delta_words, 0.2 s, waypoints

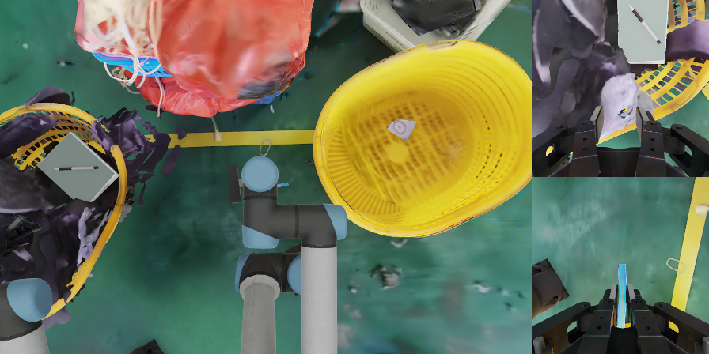R -11 1163 97, 0 100 -2, -12 2 99, 9. L -561 1005 -29, 14 98 15, 66 -20 72, 35. Camera 1460, 0 99 11, 100 0 0

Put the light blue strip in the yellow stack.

R right 40 up 63 near 5 cw 6 close 9 L right 0 close 1
